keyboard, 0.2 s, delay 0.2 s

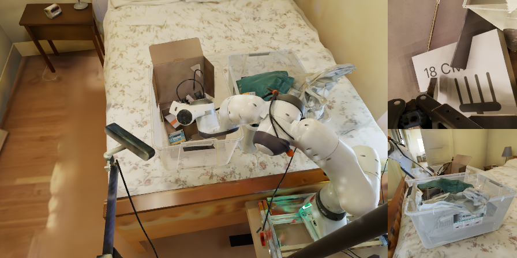R -19 1117 913, 5 70 71, 41 63 -66, 88. Camera 1103, 0 82 57, 100 0 0

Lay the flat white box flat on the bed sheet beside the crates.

> a2 r11 x1
